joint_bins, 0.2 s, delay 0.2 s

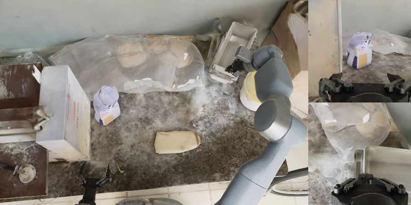R joints 58 56 -142 50 90 3 -50, 681 -430 174, 37 24 -90, 84 -49 21, 5. L joints 123 -81 -36 -134 -9 -6 7, 306 200 105, 95 -17 -24, -17 -99 2, 103. Camera 75 -48 1272, 39 -2 -92, -8 -100 -1

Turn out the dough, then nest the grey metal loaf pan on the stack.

126 128 128 128 128 129 129 0 128 128 128 128 128 128 128 255
